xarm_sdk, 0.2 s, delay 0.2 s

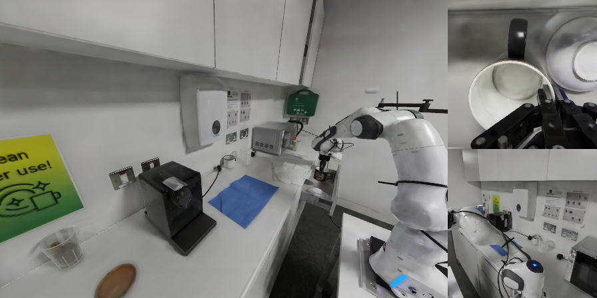R 337 -557 -40, -3 2 -100, -1 100 2, 5. Camera 292 705 544, 61 -71 -36, -76 -65 0
arm.set_servo_cartesian([336.5, -557.0, -40.4, 179.1, -2.0, -179.5])
arm.set_gripper_position(49)

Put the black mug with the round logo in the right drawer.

arm.set_servo_cartesian([336.7, -559.9, -108.5, 179.7, -0.5, -179.1])
arm.set_gripper_position(1)
